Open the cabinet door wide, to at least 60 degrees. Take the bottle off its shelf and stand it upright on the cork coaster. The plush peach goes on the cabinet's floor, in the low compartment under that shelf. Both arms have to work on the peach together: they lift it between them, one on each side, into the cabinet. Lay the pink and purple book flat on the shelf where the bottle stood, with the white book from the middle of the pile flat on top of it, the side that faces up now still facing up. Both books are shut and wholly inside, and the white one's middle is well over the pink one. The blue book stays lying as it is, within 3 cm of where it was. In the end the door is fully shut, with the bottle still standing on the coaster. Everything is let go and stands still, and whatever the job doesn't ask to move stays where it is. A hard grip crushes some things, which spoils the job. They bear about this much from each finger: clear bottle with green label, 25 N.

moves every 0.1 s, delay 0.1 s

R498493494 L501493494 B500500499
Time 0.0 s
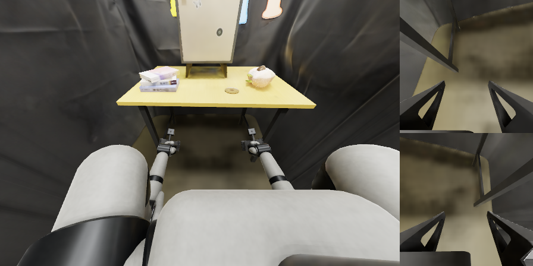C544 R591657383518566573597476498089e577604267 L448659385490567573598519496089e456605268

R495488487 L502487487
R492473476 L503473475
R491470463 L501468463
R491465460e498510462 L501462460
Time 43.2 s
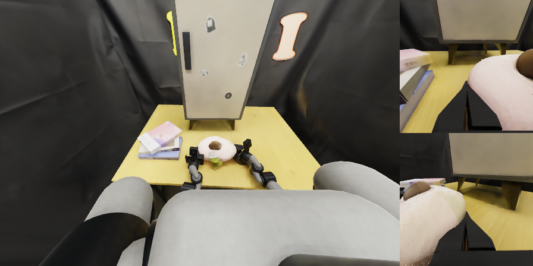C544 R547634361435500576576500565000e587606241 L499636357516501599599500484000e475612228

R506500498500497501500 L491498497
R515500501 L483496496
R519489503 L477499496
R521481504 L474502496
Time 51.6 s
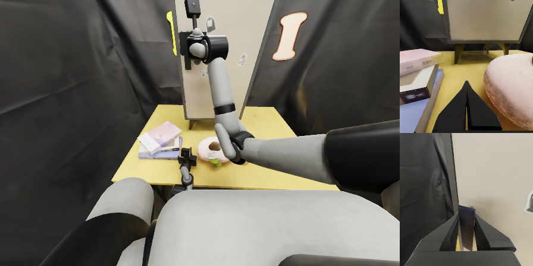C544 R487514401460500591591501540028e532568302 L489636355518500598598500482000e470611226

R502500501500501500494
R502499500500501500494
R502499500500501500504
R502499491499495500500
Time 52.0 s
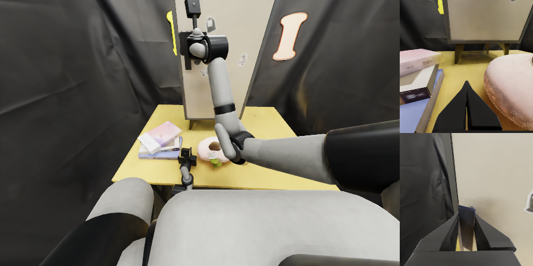C544 R487514401460500592592501540028e533569302 L489636355518500598598500482000e470611226

R502500483498490499500
R505498474498485499500
R506498471498483498500
R510498468497482498500
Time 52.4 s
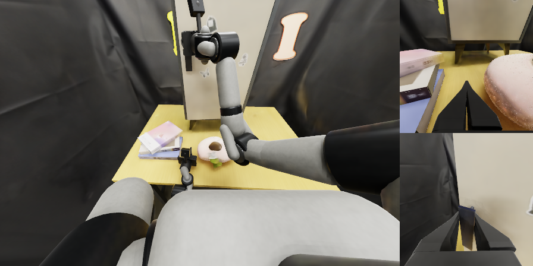C544 R488514394448503585585501552028e537571303 L489636355518500598598500482000e470611226

R512499467497482498500
R515499466498483497500
R517500466498484497500e535501504
R514499474498488497500
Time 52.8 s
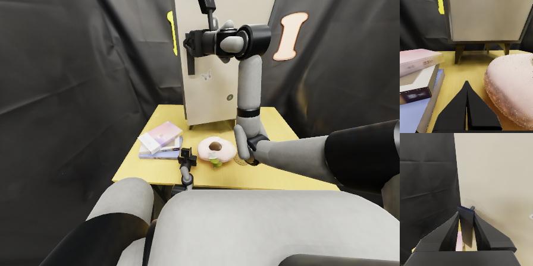C544 R491514380428509568569501573028e547573304 L489636355518500598598500482000e470611226

R516500476499490497500
R518499472499489498500
R520499470499488498500
R522499472499488498500
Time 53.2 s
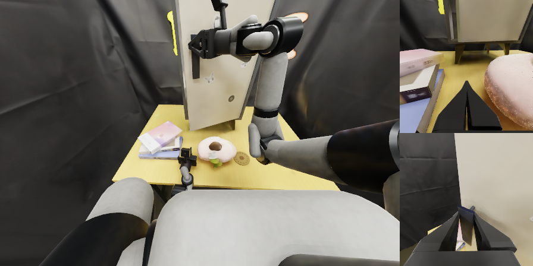C544 R496515368417512554555501584029e558573304 L489636355518500598598500482000e470611226

R524500472499488499500
R525500474500489499500
R526499475501490499500e539499492
R529499475501489500500e543497490
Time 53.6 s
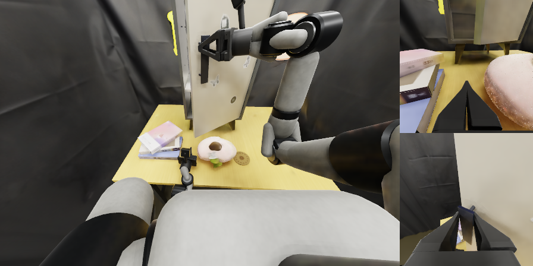C544 R504515356408514538538502592028e568574303 L489636355518500598598500482000e470611226

R530500479501491499500
R529499481501493499500
R531498481501494500500
R532498482501495500500e535498483
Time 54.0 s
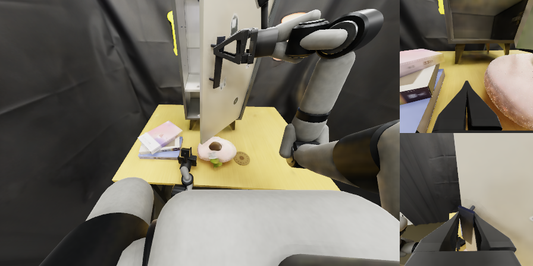C544 R514515345404514523523501597028e582573299 L489636355518500598598500482000e470611226

R533499484e536498480
R534500486500500500500
R533500487
R534499489501501501500
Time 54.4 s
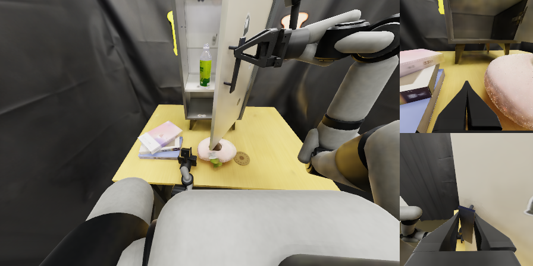C544 R526515337402513518518501598028e594574291 L489636355518500598598500482000e470611226

R536500490500501501500e532498472
R535500490500500501500e533496469
R537501494
R537501494500500501500
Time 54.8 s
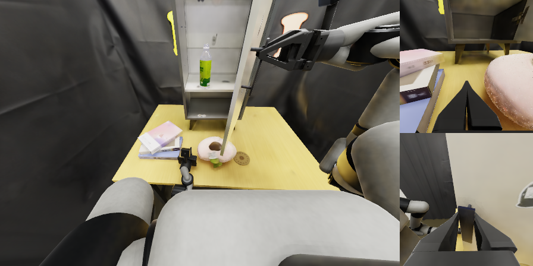C544 R539514331402511517517500599029e604574281 L489636355518500598598500482000e470611226

R537500494500500503500
R537500496500500503500e518498472
R538499497500499503500e518496472
R538500498500499502500
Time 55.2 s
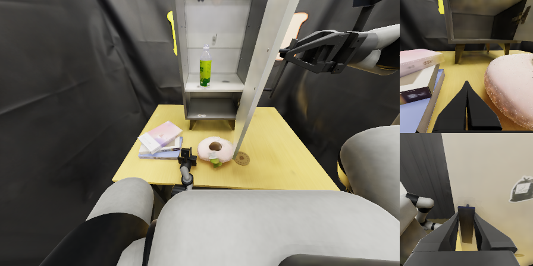C544 R553514328401508515515500599029e610575272 L489636355518500598598500482000e470611226

R538501501500500503500
R539500502500500503500
R538499502
R536499504500500502500e512489483
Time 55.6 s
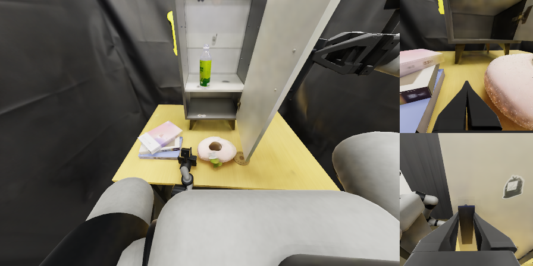C544 R569514327401504512513500599029e614573264 L489636355518500598598500482000e470611226

R530500505e512487484
R526499505500500502500
R521500505
R518500504
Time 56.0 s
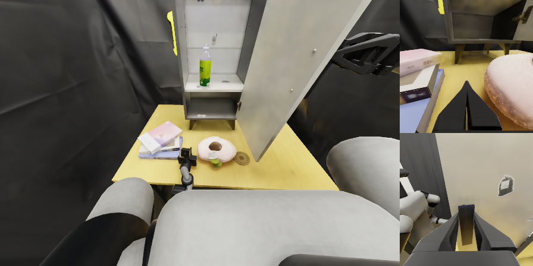C544 R578514328401501511511500599029e617570260 L489636355518500598598500482000e470611226

R512500503e508490489
R510500503e508489488
R510500504500501501500
R511500503
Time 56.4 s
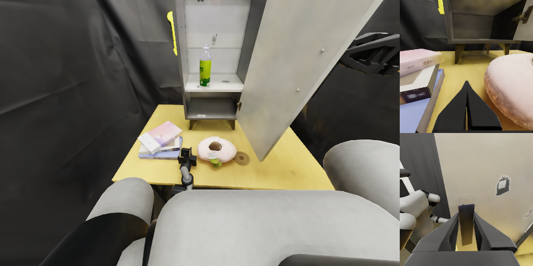C544 R582514329401501511511500599029e620567257 L489636355518500598598500482000e470611226

R511499503e505492493
R510500502e506490491
R509500502
R506499501
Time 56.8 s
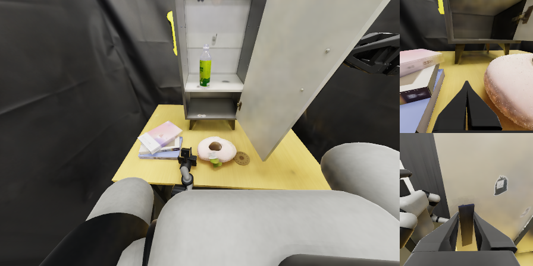C544 R585514330401500511511500599029e621565255 L489636355518500598598500482000e470611226

R504499501
R502499500
R502499500
R502499500
R502499500
hold
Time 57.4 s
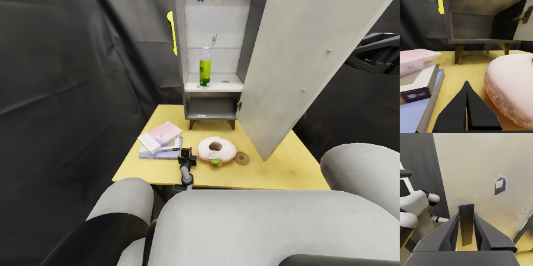C544 R586514330401500512512500599029e621565255 L489636355518500598598500482000e470611226

hold
hold
hold
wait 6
R501500500500500500523
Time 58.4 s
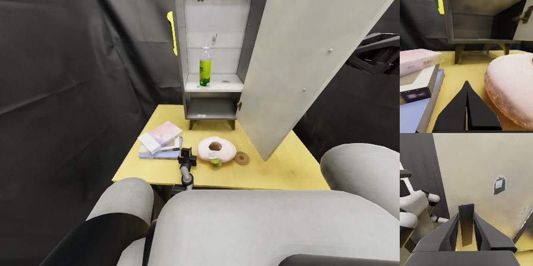C544 R586514330401499512512500599029e621565255 L489636355518500598598500482000e470611226

R502500500500500500523
R513500498500499500524
R523501496500499500510
R524514495e503498485
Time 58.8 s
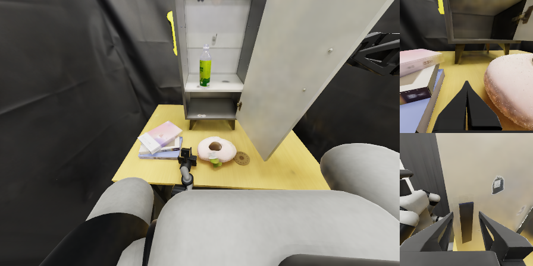C544 R592514330401499512512499599058e621565253 L489636355518500598598500482000e470611226

R517526494499501500500e502504477
R507537494497500501494
R501540495498500501494
R497539493500500500500
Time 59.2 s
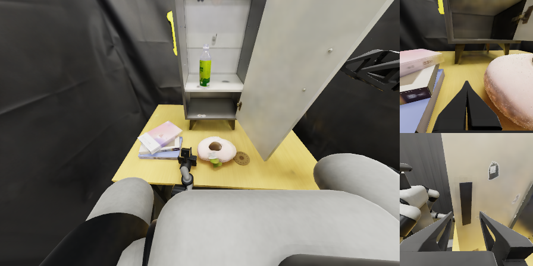C544 R597524328401500515515500599055e621566248 L489636355518500598598500482000e470611226

R498526494
R498526494499500501500
R497531494500501500500e495510479
R496538493e494511476
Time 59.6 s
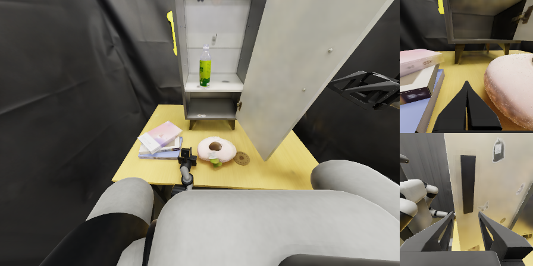C544 R597537326401500516516498599052e619573242 L489636355518500598598500482000e470611226

R498529496
R496526496498500501494
R496530495500501501494
R497538493500502501493
